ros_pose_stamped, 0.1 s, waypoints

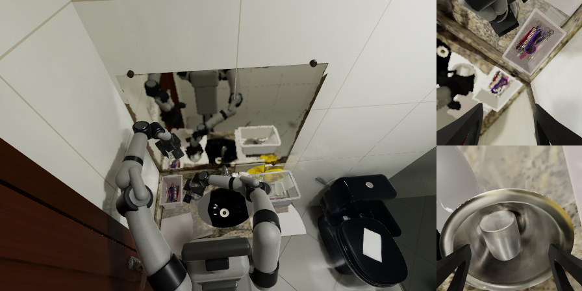R 427 117 63, 3 5 -100, 42 90 6, 76. L 476 194 416, 0 0 -100, -58 82 0, 48. Camera -93 -5 1182, 62 -4 -79, -8 -100 -2
right_pose: {position: {x: 0.4268, y: 0.1166, z: 0.0631}, orientation: {x: 0.217, y: 0.976, z: 0.029, w: 0.009}}
right_gripper: {position: 0.0756}
left_pose: {position: {x: 0.4764, y: 0.1941, z: 0.4161}, orientation: {x: -0.302, y: 0.953, z: -0.002, w: 0.001}}
left_gripper: {position: 0.0480}

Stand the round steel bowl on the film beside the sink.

right_pose: {position: {x: 0.4285, y: 0.1193, z: 0.0546}, orientation: {x: 0.209, y: 0.977, z: 0.033, w: 0.017}}
right_gripper: {position: 0.0875}
left_pose: {position: {x: 0.4763, y: 0.1944, z: 0.4158}, orientation: {x: -0.302, y: 0.953, z: 0.002, w: 0.003}}
left_gripper: {position: 0.0484}
